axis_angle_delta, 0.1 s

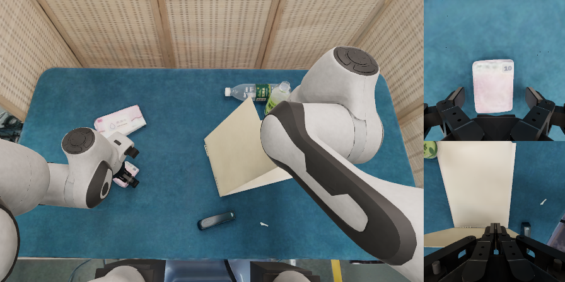R 388 -155 251, -6 15 -99, -95 -32 1, 1. L 346 294 25, 0 0 -100, -54 -84 0, 85. Camera 153 6 883, 36 -1 -93, 3 -100 2

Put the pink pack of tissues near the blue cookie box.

right position: 0.0 0.0 0.0; gripper: 0.1
left position: 0.5 -0.2 -0.2; rotation: -0.15 -0.42 0.90 0.7; gripper: 8.5
